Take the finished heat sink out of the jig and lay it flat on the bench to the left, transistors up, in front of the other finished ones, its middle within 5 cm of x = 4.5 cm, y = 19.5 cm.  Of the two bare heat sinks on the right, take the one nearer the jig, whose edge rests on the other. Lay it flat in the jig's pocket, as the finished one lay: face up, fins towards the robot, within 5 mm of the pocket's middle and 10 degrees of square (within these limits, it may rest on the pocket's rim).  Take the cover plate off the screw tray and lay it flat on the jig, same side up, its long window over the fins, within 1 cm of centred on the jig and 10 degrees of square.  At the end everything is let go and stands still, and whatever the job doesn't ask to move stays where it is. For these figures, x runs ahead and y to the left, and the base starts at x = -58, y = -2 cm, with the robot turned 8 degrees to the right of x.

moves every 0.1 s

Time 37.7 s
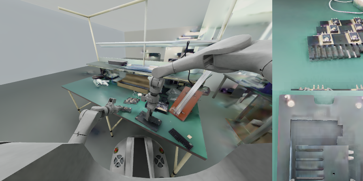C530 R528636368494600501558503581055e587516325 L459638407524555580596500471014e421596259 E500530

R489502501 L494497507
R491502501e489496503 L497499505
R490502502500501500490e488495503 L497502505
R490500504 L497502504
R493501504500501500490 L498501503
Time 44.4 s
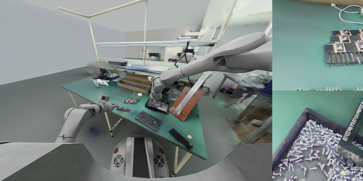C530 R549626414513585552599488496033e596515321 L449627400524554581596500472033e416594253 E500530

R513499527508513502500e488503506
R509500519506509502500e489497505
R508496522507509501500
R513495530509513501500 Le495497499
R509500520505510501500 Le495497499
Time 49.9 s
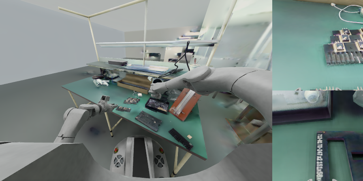C530 R566637444533571562588499453017e579538326 L449627400524554581596500472033e414593253 E500530

R483485485502489501490
R479481482503485501490
R488484490503491501490
R488486487503490501490
R483485480504485501490
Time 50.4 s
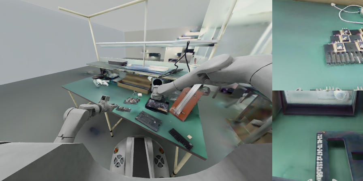C530 R557632435518568571597501474017e591527323 L449627400524554581596500472033e414593253 E500530

R487488485502489502490e518478493
R489488484503489502490e517480492
R485488477504485501490
R489491481503490501490
R490491482503490502490
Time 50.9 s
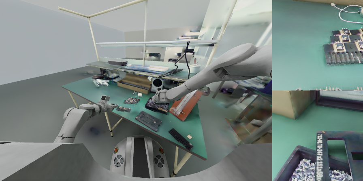C530 R551630424501566575600502496017e602519318 L449627400524554581596500472033e414593253 E500530

R488494475503485502490
R492495479502489501490
R491493480503489501490
R488494474504485502490
R492496478503489502490e522502481
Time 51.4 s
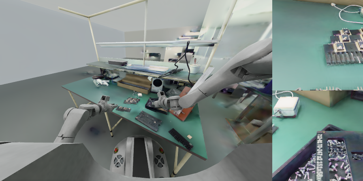C530 R546630410481563576598503521017e611515311 L450627400524554581596500472033e414593253 E500530

R491494480503490502490e523506479
R492499471502487501490
R496502474501489501490
R492495479503489501490e520506477
R489495474504486502490e523510471
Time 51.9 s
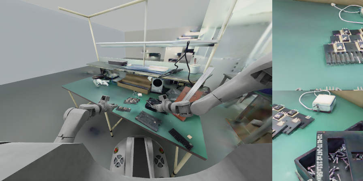C530 R541629397463559572590503544017e620517301 L450627400524554581596500472033e414593253 E500530

R495500476501490502490
R496502475501490501490
R489497472503485501490e516509473
R492496480503489501490e516513472
R498498482502491501490
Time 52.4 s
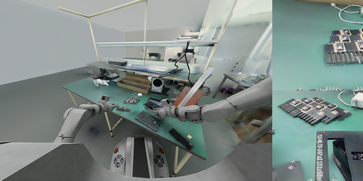C530 R537630383448556564578502562017e627521290 L450627400524554581596500472033e414593253 E500530

R494500477502489501490
R495498481502490501490e509511477
R495495490502494501490e509514477
R500500491501496501490
R496500488501495501490
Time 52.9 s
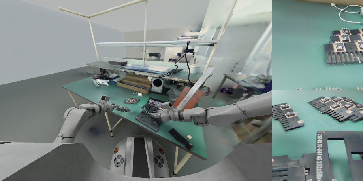C530 R534630374438554557568501573017e631525281 L450627400524554581596500472033e414593253 E500530

R497498491501496501490e504510485
R498498493501496500490e504512483
R500501493500497500490
R498500493500497501490
R497499494501497501490
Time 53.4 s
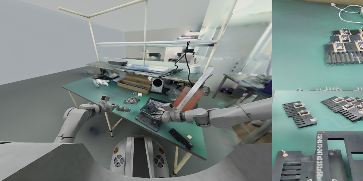C530 R533630370434554553563500578017e632528277 L450627400524554581596500472033e414593253 E500530

R497498494501497501490
R498499496e501506492
Re501506493
hold
hold
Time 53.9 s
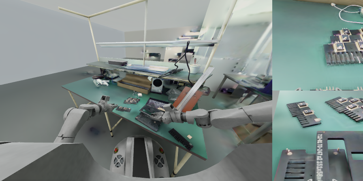C530 R533631369433553552561500579017e632530275 L450627400524554581596500472033e414593253 E500530

R499498500
R499498500
R499498501
R499498501
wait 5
R494502492
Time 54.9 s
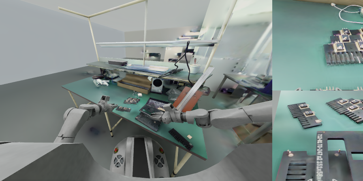C530 R532630369433553552561500579017e632530275 L450627400524554581596500472033e414593253 E500530

R488504483
R485509475
R486511474
R489510478
R492511483
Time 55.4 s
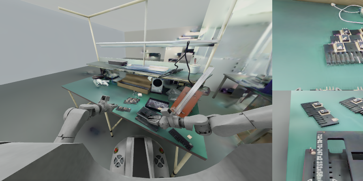C530 R525632360433553552561500579017e632531274 L450627400524554581596500472033e414593253 E500530

R494512487e499508499
R494511489e499508499
R497512489
R498509492
R498506496
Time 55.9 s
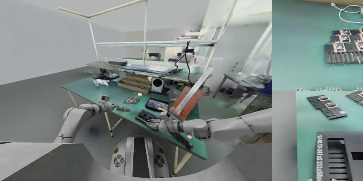C530 R523636356433553552561500579017e632533274 L450627400524554581596500472033e414593253 E500530

R499507498
R501509498
R501509498
R500507499
R500505499
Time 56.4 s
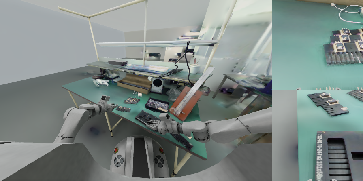C530 R522639355433553552561500579017e631535276 L450627400524554581596500472033e414593253 E500530

R501503499
hold
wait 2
R501501500500500500516
R501501500500500499516
R500501500500500500514
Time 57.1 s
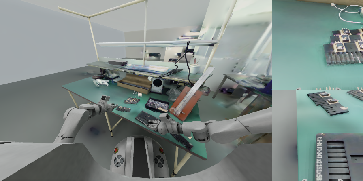C530 R523639355433553552561500579030e631535276 L450627400524554581596500472033e414593253 E500530

hold
hold
hold
hold
R500493499
R500486499
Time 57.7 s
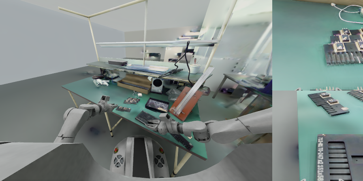C530 R523638355433553551561500579031e632534275 L450627400524554581596500472033e414593253 E500530

R503478501
R505473503
R507471506
R508471508
R506481507
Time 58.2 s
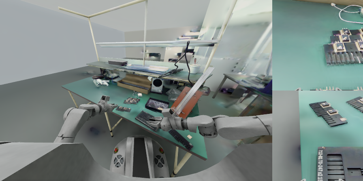C530 R525627355432553551561501580031e634532263 L450627400524554581596500472033e414593253 E500530

R502489508e500504489
R500498502
R500501499
R500502498
hold
